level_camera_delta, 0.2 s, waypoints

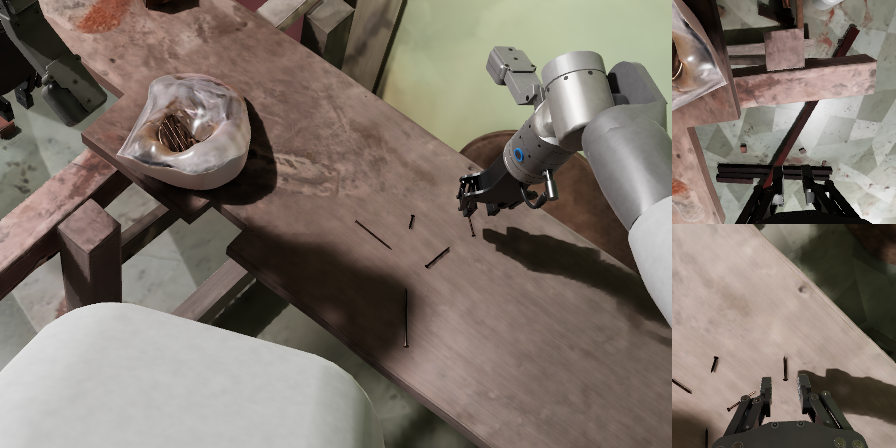R 322 835 522, -3 99 13, 99 2 15, 25. L -208 765 551, 1 100 0, -63 0 -78, 18. Camera 876, 15 86 49, 98 -17 0

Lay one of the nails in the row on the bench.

R500512502495498497499 L500500500500500500501
